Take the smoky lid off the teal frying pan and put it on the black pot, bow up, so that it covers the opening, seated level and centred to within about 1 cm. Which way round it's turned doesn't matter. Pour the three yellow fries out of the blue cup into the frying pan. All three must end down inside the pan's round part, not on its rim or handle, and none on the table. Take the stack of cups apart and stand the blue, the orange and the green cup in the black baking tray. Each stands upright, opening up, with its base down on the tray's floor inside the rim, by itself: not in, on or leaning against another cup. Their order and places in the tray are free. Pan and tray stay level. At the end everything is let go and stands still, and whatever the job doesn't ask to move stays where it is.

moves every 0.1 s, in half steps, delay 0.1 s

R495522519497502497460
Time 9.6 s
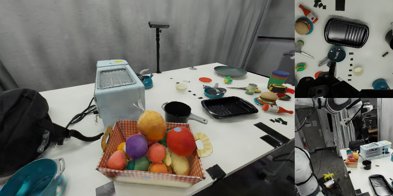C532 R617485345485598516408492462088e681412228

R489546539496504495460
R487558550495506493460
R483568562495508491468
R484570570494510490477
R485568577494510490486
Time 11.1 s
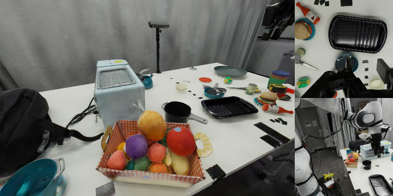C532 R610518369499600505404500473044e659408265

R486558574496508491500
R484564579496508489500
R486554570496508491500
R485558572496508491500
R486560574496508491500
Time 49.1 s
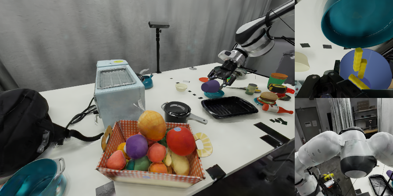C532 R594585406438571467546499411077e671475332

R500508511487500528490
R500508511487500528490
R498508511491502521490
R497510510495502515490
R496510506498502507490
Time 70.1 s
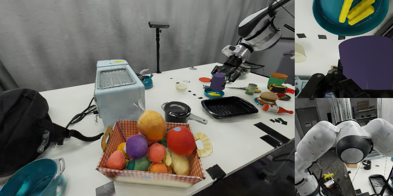C532 R596578403437570467545498411068e667464330

R506532538492504529490
R502526533495504521490
R502518533496502519490
R506512532498502516490
R510506532499502513490
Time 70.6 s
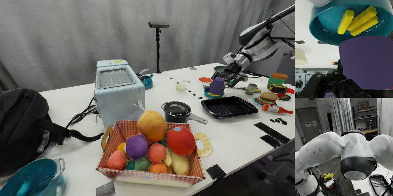C532 R596585404429560463544497410068e671477333

R512508530500502511490
R511510528502502510490
R510510526501502508490
R509506524503502507490
R509502524503502507490
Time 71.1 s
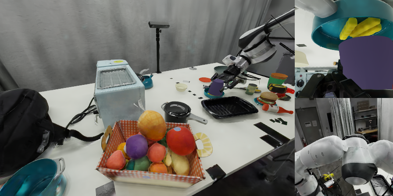C532 R596587405427557463543497410068e671481333

R509498524503502507490
R509496524502502506490
R511496524502502506490
R511496524502502506490
R511496522502502506490
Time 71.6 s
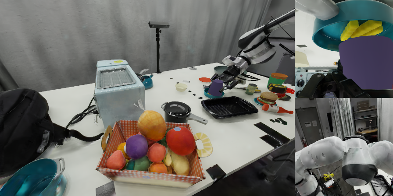C532 R596588406426557463543498410068e671483333

R509496518
R507496512
R503496507
hold
hold
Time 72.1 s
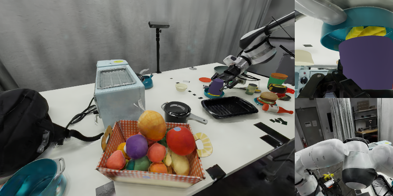C532 R598587408425555464542500409068e671485333

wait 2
R500502496
R501502497
R501502497
R501502497
R500502496
R500502496
R500476496506498487490
R499450496513498478490
R492440497520496464490
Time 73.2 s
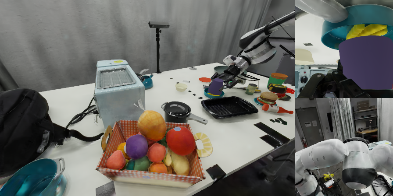C532 R597586409425556465542500409068e671483333

R487436494526494451490
R484450487528494444490
R486464482528496440490
R490476480528498440490
R493482481529498442490
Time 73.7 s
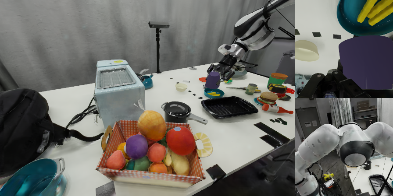C532 R591578410442576473546504411068e663466330

R494482485529500443490
R494482490530500445490
R493482492530500445490
R491482493531500447490
R488484496534500448490
